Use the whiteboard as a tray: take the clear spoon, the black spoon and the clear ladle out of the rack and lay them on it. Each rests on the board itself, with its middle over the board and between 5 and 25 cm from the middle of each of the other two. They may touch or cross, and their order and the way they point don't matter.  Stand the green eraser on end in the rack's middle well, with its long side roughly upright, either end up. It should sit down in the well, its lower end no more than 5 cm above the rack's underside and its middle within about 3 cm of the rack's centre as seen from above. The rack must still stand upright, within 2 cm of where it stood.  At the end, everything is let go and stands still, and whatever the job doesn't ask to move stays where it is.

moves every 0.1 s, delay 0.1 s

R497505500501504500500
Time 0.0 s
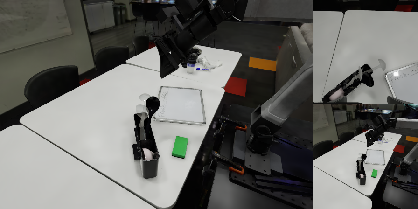C536 R508563380433568531543501590073

R494510499501509500500
R488520498503516500500
R486532498502523500500
R485543500502528498500
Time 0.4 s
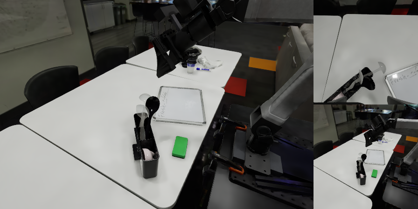C536 R505562379433564537548500588073

R485548504502532497500
R485547506503534498500
R487545506504535499500
R488543506505535500500
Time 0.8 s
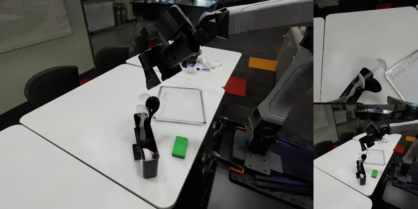C536 R498573377445565553568497573073

R489542505506534501500
R487538504506534502500
R485531504507534503500
R486529503507534503500
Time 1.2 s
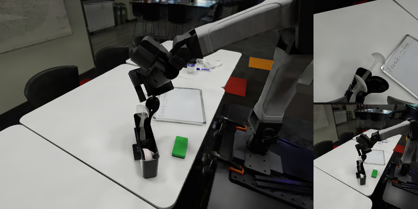C536 R492586376464563569586494550073

R492533502507533500500
R500536502507532498500
R505535503506530496500
R511527504506523495500
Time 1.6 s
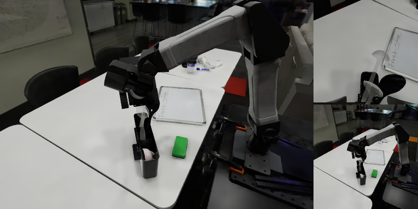C536 R483595376483559579597498522073

R514522506505521495500
R516518507505518495500
R513518507505517495500
R516516506504512493500
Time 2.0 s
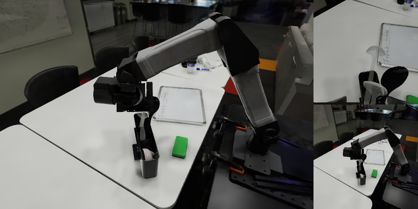C536 R481599377498557582600499502073

R517514507503508492500
R518512509503505492500
R515511510503504493500
R513513513503503494500
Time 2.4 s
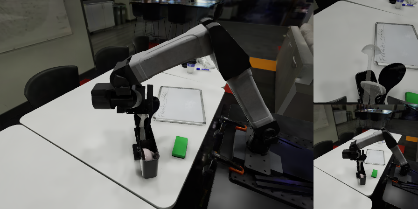C536 R482601378504556583600499496073

R513514514502503493500
R512515512502502493500
R511515508502502493500
R510515505502501493500
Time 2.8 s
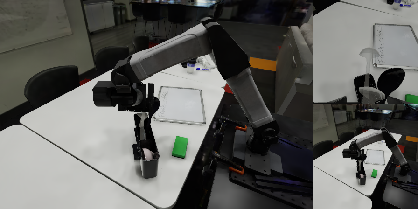C536 R483601381506555583600499493073

R510515504502500493500
R510515504502500493500
R510515504502500493500
R509514503501501494500
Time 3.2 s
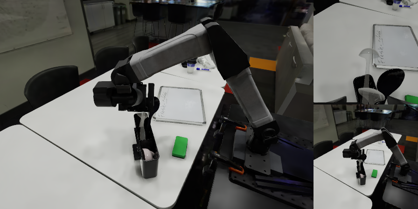C536 R483602381507554584600498493073

R507511502500501496500
R504505502
R503500501
R501498501
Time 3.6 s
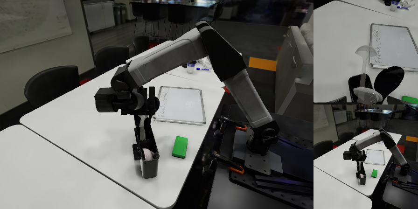C536 R485605382510554584600493493073

hold
hold
R500498500
R500498500
R500498499
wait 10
R501498503
R502498506500501500500
R503498507
R504499509501502500500
R503500509
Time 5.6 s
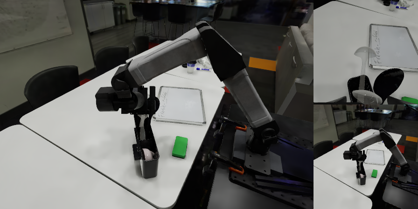C536 R486605383511554584599494491073

R503501510501502500500
R503502511
R502502509
R500502506
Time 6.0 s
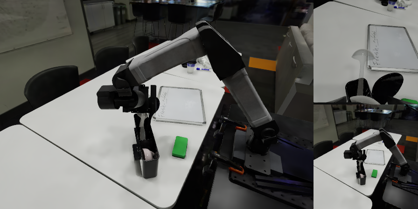C536 R487605385513554583599493489073

R498501503
R497500502
R497500502
R497500502
R498500502
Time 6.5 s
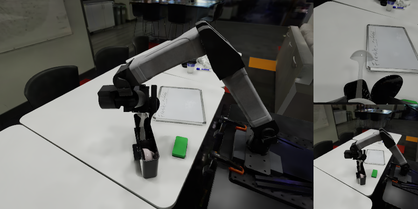C536 R487606386513553583599493488073

R498500502
hold
hold
hold
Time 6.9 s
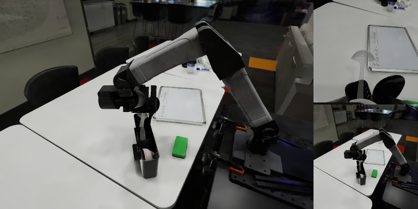C536 R487606386513553584599494489073

hold
R499499501500501500460
R498500501500501500460
R497500500500501500460
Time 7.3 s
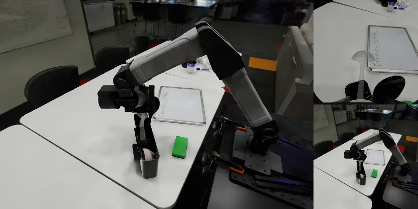C536 R487606386513553584599494489055

R498500500500501500460
R498489498502500499460
R499479497505500499460
R503461500505500502490
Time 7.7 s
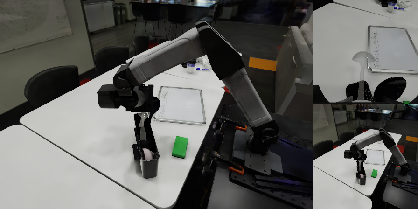C536 R486605387513552584599494489050

R509447504505501504490
R514434507503501508490
R517423510502501510490
R519427512502500509490
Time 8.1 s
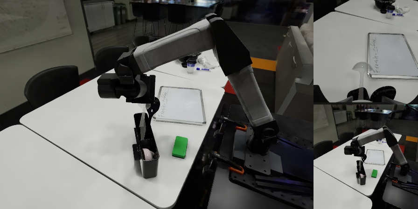C536 R488592388510550586599499488050

R520437513501500506490
R515459507
R510476502
R506488498499499497490
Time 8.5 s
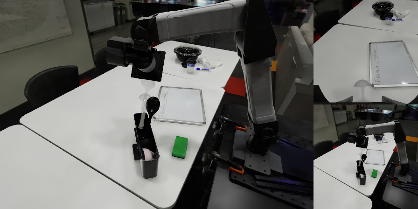C536 R492574392506549587599510487050

R505493498
R504493498
R503493498
R503493498
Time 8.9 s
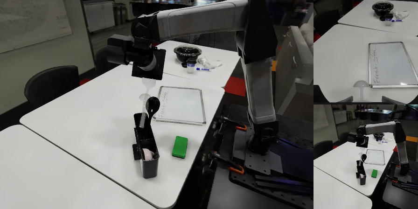C536 R493573392507549587599508488050

R503493498
R502495498
R502497498
R502499498
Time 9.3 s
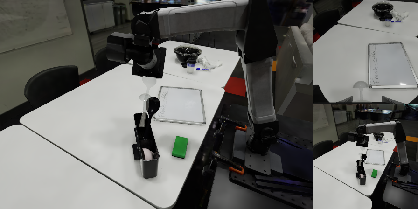C536 R493572392507549587599507488050

hold
hold
hold
hold
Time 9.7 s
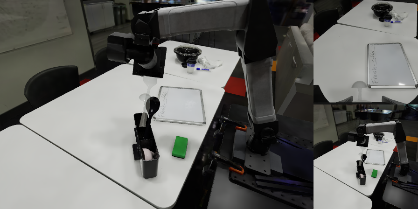C536 R494572392508549587599506488050

R507501502497496500490
R514503506495493499490
R523508511491488497490
R525512517489484496490
R520521520486480495490
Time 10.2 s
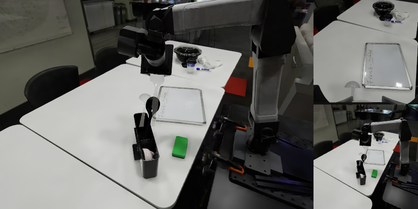C536 R502571394505553585600502493050

R513526520485476494490
R505532520485474495490
R501535520484472494490
R497538520484471495490
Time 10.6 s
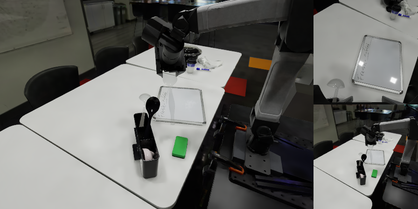C536 R513577401497565576599494510050

R494539521485471495490
R492541520486472496490
R490544520486472495490
R488550520485473494490
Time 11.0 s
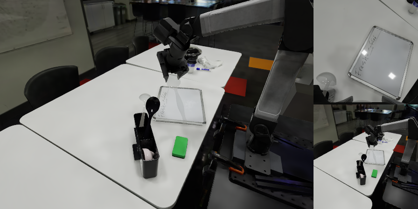C536 R516585409486576564594491532050

R489556520485474492490
R488555520485475493490
R486548522486476495490
R483543525488476498490
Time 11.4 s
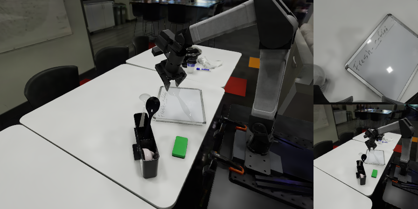C536 R517600415483587547585488552050

R484542525488477498490
R486545523487477497490
R487548520487477495490
R491551515485477493490
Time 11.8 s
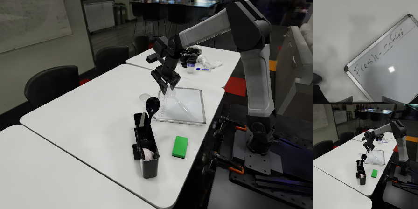C536 R513610425478592534572492569050

R495553511483477492490
R496555507482477491490
R498554504482477490490
R501543497485483492490
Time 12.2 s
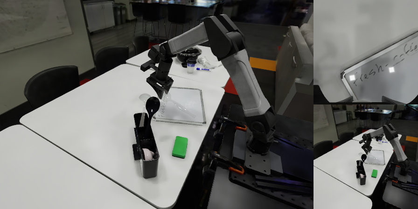C536 R509621433479596519556496583050

R505540493485484492490
R508537492485486492490
R506538496486487493490
R509538494487489493490
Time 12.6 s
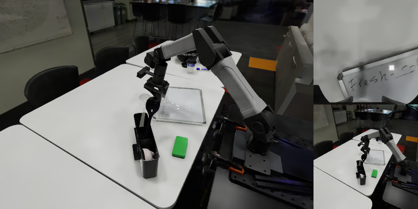C536 R507629435482598508543501591050

R512536490488492494490
R512533489490494495490
R510530490492496496490
R507529493493497497490
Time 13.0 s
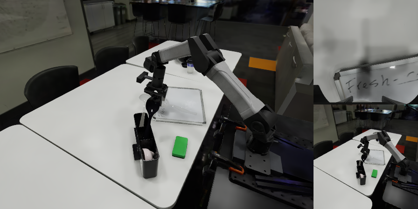C536 R508634435486599500535505593050

R506529494493497497490
R506530495493497497490
R507530494493498497490
R508527493493499497525
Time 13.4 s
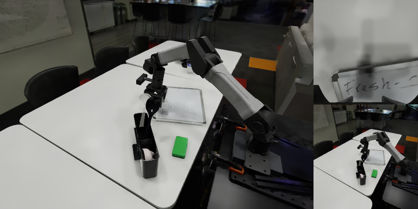C536 R508636436487599499533506594050

R508524492494499497525
R507522492494500498524
R506521493495500498500
R506521493495500498500
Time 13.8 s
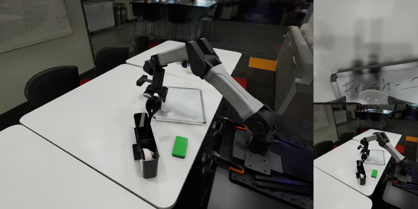C536 R509638436488599497532506595075

R506521493495500498500
R506519493495500498500
R504513495497500499500
R502505498
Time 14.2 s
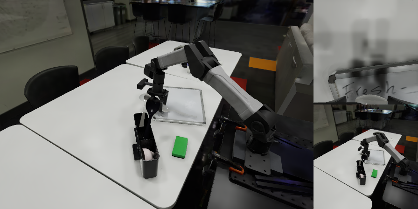C536 R510642434489599494532510594075

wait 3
R496488505503500502500
R492477509505500504500
R490455511507501506500
R488433513509501508500
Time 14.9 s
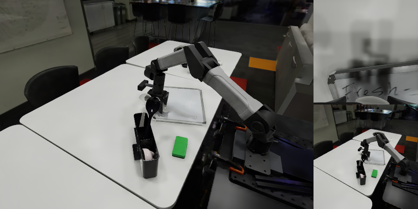C536 R510643434490599493532510594074

R492423503511506510500
R497422491511510510500
R502436478511514511500
R499453477512516512500
